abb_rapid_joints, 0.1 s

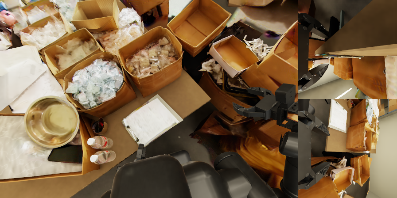R joints 37 -26 -78 -151 -27 70 70, 264 -443 242, 75 31 -59, 38 -92 0, 94. L joints 57 3 -9 -119 73 13 -25, 220 62 -13, 89 -44 -14, 12 -6 99, 94. Camera 147 -63 861, 36 1 -93, -29 -95 -12
T_ROB_R: MoveAbsJ [36.7,-26.1,-77.6,-150.9,-26.9,69.5,70.3], vmax, fine, tool0;
T_ROB_R: g_MoveTo 94.4;
T_ROB_L: MoveAbsJ [57.2,3.2,-9.1,-119.1,73.4,12.5,-24.9], vmax, fine, tool0;
T_ROB_L: g_MoveTo 94.4;

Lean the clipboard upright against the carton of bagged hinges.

T_ROB_L: MoveAbsJ [57.0,3.1,-9.2,-118.9,73.5,12.4,-24.8], vmax, fine, tool0;
